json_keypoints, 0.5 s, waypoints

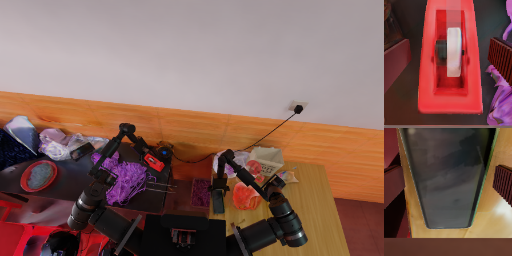R 282 -206 -4, -34 -4 -94, 11 -99 0, 86. L 499 298 59, -20 -43 -88, -90 43 -1, 77. Camera -146 -12 1464, 57 1 -82, 6 -100 3
{"right": {"points": [322.4, -201.5, 109.2, 276.1, -153.8, -3.8, 287.5, -258.8, -3.4]}, "left": {"points": [522.9, 348.8, 165.2, 455.3, 318.7, 58.9, 543.3, 276.6, 59.6]}}

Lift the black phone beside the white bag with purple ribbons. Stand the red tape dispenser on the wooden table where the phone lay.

{"right": {"points": [317.5, -201.5, 97.6, 272.3, -164.6, -15.4, 281.5, -248.0, -15.1]}, "left": {"points": [521.6, 347.9, 146.8, 467.9, 310.9, 41.0, 526.3, 283.0, 40.9]}}
